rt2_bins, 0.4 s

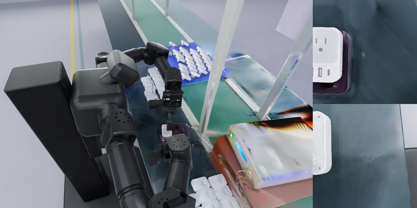R 250 -252 68, 14 0 -99, 4 100 0, 14. L 292 9 108, -1 -4 -100, 24 97 -4, 106. Camera 22 -679 1002, 20 69 -70, 96 -28 0

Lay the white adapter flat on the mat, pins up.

0 127 127 122 128 128 128 255 128 129 127 133 126 127 7
